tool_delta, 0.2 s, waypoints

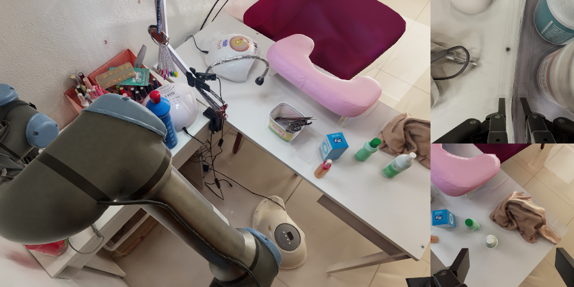R 648 456 358, -2 89 45, 100 -1 7, 88. L -564 837 361, -13 96 -24, -88 0 47, 17. Camera 867, 0 87 49, 100 0 0

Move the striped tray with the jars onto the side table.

R500500500500500500501 L499499507500500500499
